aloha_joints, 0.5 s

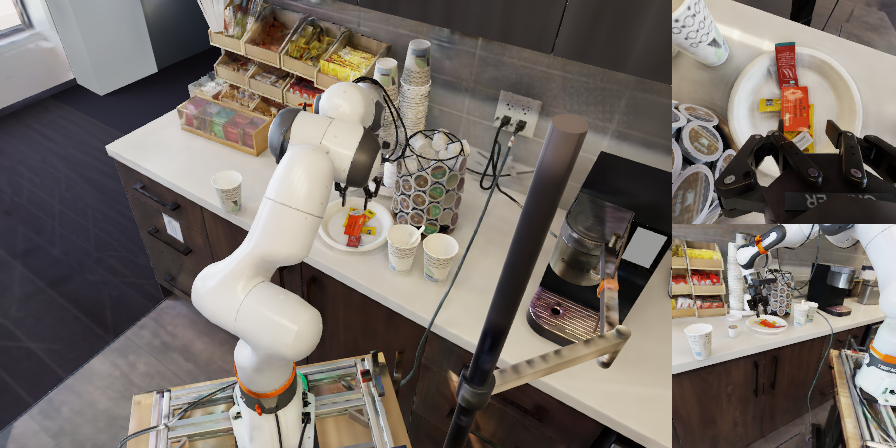R joints -43 43 18 -80 -12 98 4, 525 -304 60, -38 19 -91, 46 89 -1, 61. Camera -578 -31 1022, 73 -14 -67, -19 -98 0
[-0.750, 0.754, 0.314, -1.403, -0.212, 1.703, 0.076, 0.70]

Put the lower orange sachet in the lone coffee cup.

[-0.770, 0.759, 0.304, -1.482, -0.218, 1.799, 0.065, 0.69]
